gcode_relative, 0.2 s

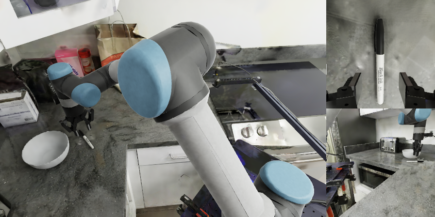R 710 141 71, -1 1 -100, -17 -99 0, 42. Camera 77 386 723, 46 -58 -67, -78 -62 0

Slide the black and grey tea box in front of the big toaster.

G91 G1 X-1.1 Y-0.2 Z13.3 A0.0 B0.0 C0.0 S75.2
